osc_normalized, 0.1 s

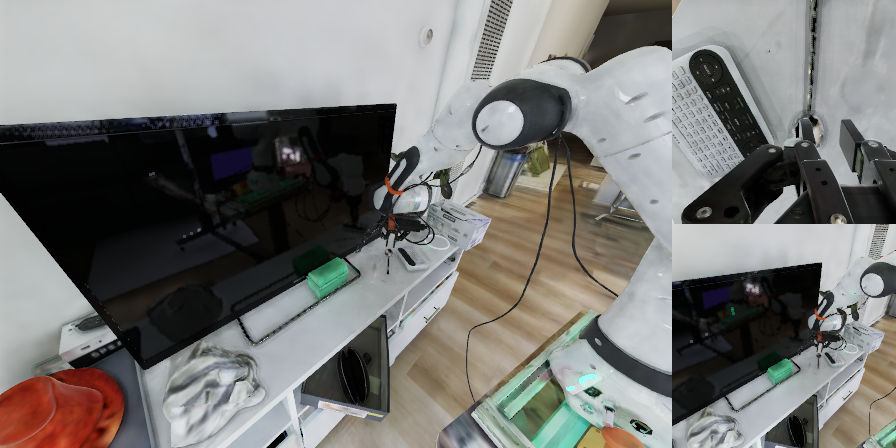R 625 -6 89, 3 -1 -100, 64 77 1, 26. Camera 49 577 684, 74 -40 -54, -47 -88 2

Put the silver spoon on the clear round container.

[-0.003, 0.000, -0.001, 0.000, 0.000, 0.000, 0.40]
